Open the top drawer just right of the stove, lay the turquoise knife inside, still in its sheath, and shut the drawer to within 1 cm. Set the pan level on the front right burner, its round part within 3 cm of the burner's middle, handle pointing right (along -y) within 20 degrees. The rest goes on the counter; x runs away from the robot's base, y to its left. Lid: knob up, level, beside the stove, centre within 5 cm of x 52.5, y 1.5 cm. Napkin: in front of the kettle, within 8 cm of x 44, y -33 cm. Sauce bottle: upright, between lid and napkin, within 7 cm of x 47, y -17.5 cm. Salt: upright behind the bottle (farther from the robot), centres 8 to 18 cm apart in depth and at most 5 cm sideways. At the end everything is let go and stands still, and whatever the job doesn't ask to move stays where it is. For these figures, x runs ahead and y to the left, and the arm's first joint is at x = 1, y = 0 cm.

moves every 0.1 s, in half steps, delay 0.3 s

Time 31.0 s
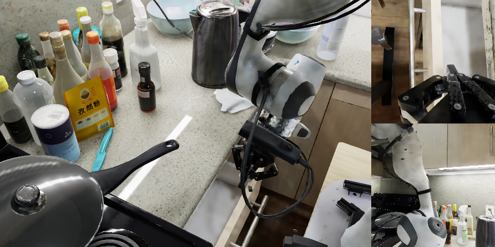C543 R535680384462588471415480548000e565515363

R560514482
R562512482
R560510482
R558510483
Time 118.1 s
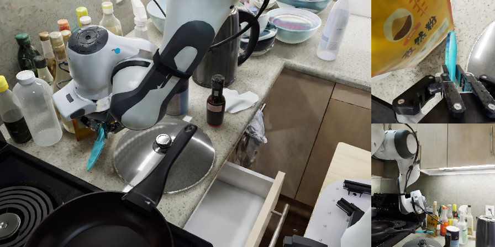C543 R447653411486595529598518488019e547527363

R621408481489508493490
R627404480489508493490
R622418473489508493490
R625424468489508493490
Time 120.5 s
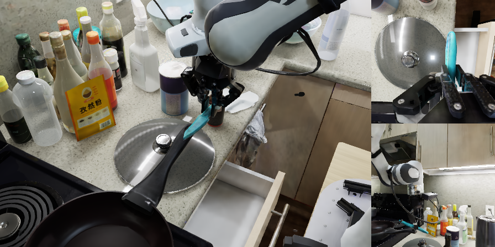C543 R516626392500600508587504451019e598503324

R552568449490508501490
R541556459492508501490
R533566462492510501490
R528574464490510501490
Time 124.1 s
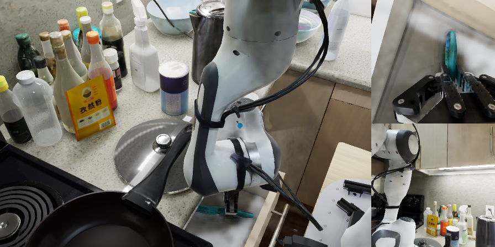C543 R528697376503600495492495400018e545529365

R498498484
R497496488
R499496492
R500496496
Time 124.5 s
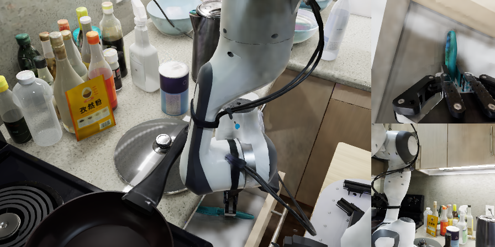C543 R528698375503600494489494401018e544529364

R500496496
R500496496
R500496498
R500496498
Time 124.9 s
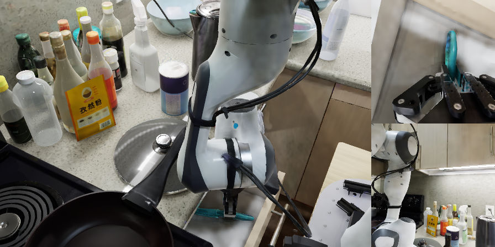C543 R528698375503600492490493401018e544529364

R500496498500500500514
R500496498500500500514
R500494500500500500514
R500494500502500500508
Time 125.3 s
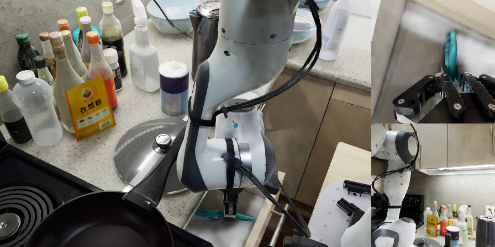C543 R528698375503600492490492401018e544529364

R500494502
R502496502
R504498501
R506498503
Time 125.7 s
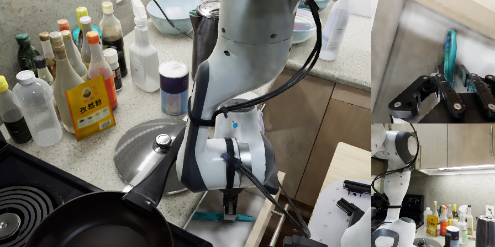C543 R528697374503600492491492401032e544529364

R506500503
R504500503
R502500504
R500464504501518496500
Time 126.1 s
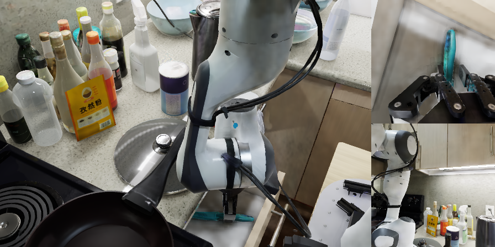C543 R528697374503600492491492401032e544529363

R500428504501532494500
R509394505497544492500
R515368504493548493500
R545364506481548494500
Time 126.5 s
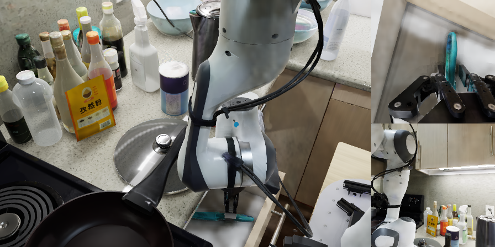C543 R529695376505600493483494402032e546526358

R576370515473546493500
R599406500467532496500
R605440485466520498500
R603468467466508500500
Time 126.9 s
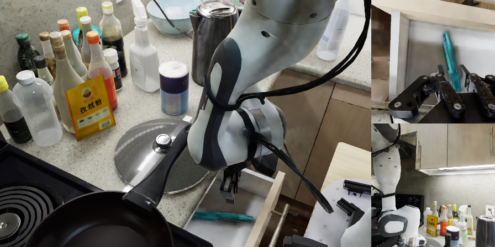C543 R532678379507599487461491408032e558514346

R575486472476502501500
R576496476478496501500
R580500478476492503500
R592502476472490503500
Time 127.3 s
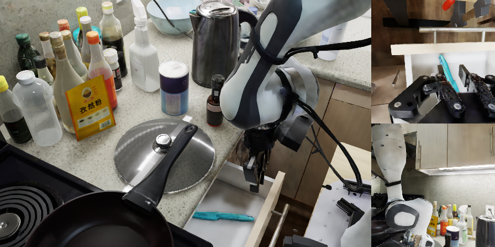C543 R546670376505595470451476416032e574507348

R575500487478492503500
R571518489480492502500
R569536487482492502500
R567548488484492500500
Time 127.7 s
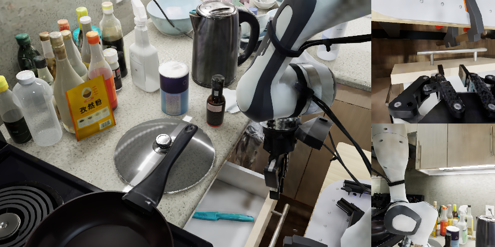C543 R557671370505591458452466419032e577507350

R562572492490494499500
R550584498494494501500
R537580505498494500500
R532580510502494502495
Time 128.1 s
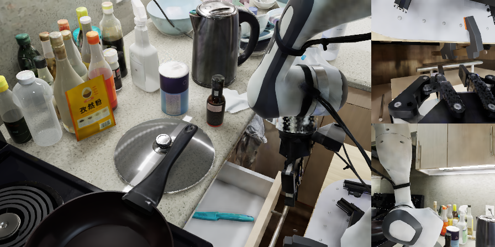C543 R564674366502587452454458422032e572509353

R526574513502496504495
R522568513503498506500
R520552514
R516548516503498506495
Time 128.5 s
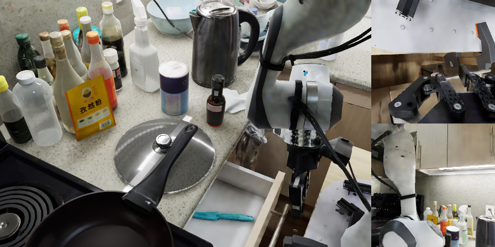C543 R567683364499587451454456423027e561515359

R510544517503498506495
R506542515503498506500e467542538
R508542513503498506500e467542538
R507542511503498506500
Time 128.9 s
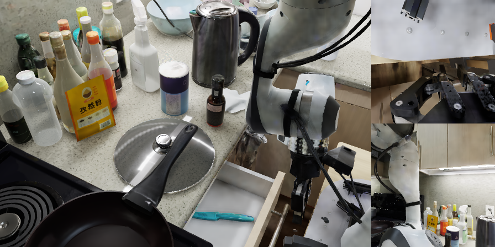C543 R569687364496588452454456423022e556520363

R507542509501498506500
R507538509501496506500
R507532509
R507526507
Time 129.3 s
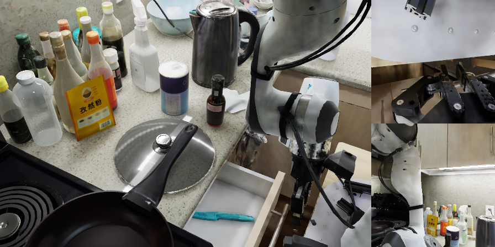C543 R568691365493588454454456423022e554523366

R505522507
R503520506
R503518506
R505518505
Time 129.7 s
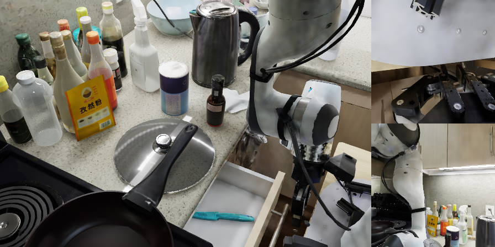C543 R569692365492588454455456423022e552525368

R507514505
R506508503
R502504502
hold
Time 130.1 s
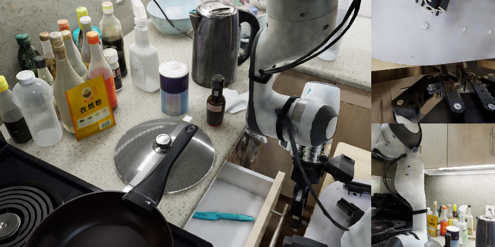C543 R569694366491588453456455422022e552526370

R498496500
R500496500
R500494500
R500494500
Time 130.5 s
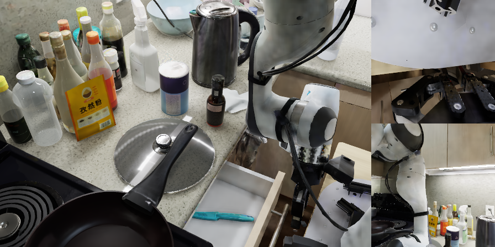C543 R569695366492588453457454422022e551528371

R500494500
R498494498
R498494498
R498494498
R498494498
R500496498
R500496498
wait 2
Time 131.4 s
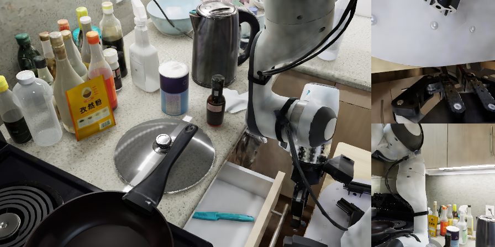C543 R569695366492588454457455422022e551527371

hold
hold
hold
hold
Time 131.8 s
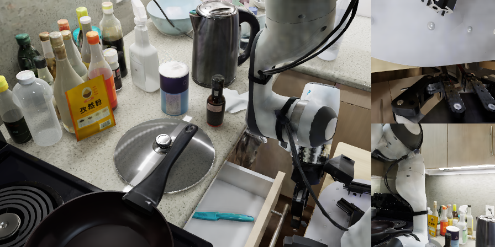C543 R569694366492588454457455422022e552527370

R477502513503506506500
R451502524508510513500
R424502538513512521500
R407502544515512526500
R408502542515510526500
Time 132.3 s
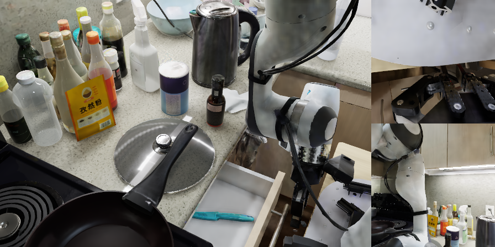C543 R568694367490589455455456423022e552527370

R393502550518510530500
R386502555518512532500
R386500555518512532500
R384500557518512534500
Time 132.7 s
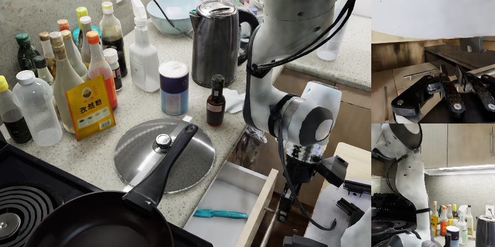C543 R559695371480591463453458422022e552526369

R380500559521512536500
R394500552518510532500
R394500552518510534500
R398502551520510534500
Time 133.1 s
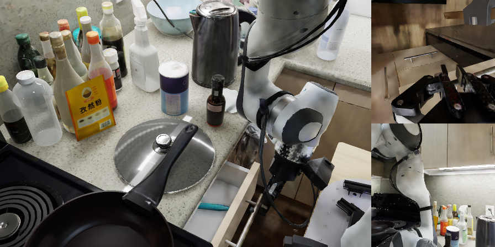C543 R547695377468591473453460422022e552526369

R411504545518508530500
R417506545516508528500
R427508541513506525500
R432510537511504521500
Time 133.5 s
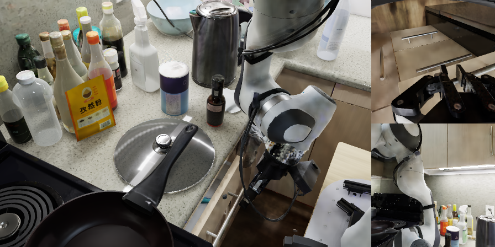C543 R536694382456588483453461421022e551526369

R440510534510502517500
R445510531508502515500
R449510529508502515500
R457510526506500513500
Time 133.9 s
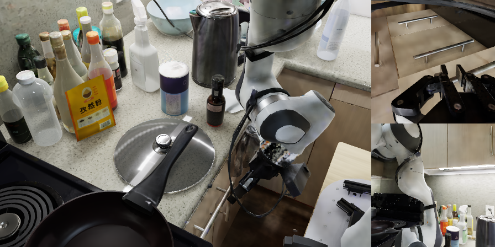C543 R529694385450586489452462421022e551527369

R457512526505500511500
R457512526505500511500
R455512526508500513500
R457512526507500511500
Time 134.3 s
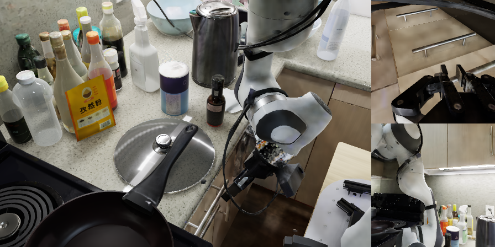C543 R526694387447584491453461421022e550527369

R462512521505500511500
R468510518505498509500
R472510518503498510500
R474510515503498508500
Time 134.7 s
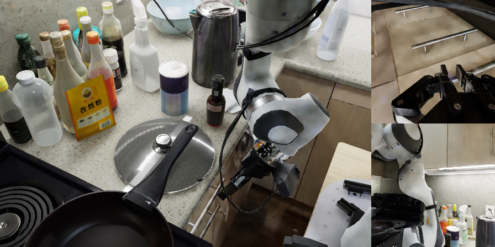C543 R524694388445583492452462421022e550528369

R474510515503498508500
R476510515503498508500
R483510512
R485506512
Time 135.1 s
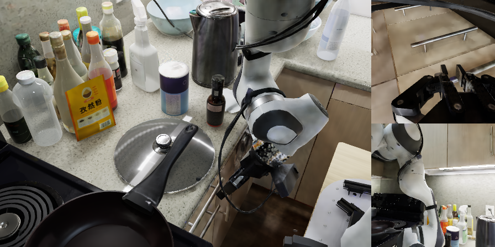C543 R523694389444583492453461420022e549528370

R487500510
R491496507
R493492507
R493490507
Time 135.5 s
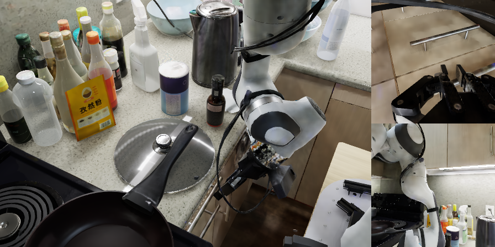C543 R521696389443582492455461420022e549530372

R493490507
R493490507
R513466494494496487500
R532442484489490473500
R551406473483484462500
R566376464482482456500
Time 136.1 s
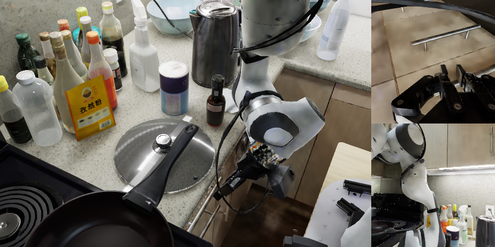C543 R521697389443582492455461420022e550529371

R562346464488488465500
R552374467495496478500
R548364466500500486500
R546404466501502490500
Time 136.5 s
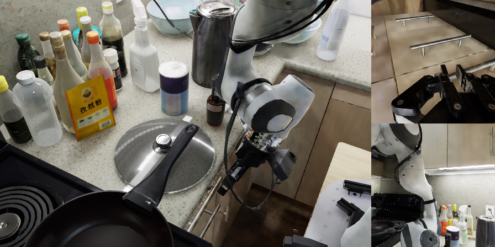C543 R525686388459589478457460419022e557521365

R543436470501502492500
R537464475501504494500
R536486479501502492500
R536496483499502490500
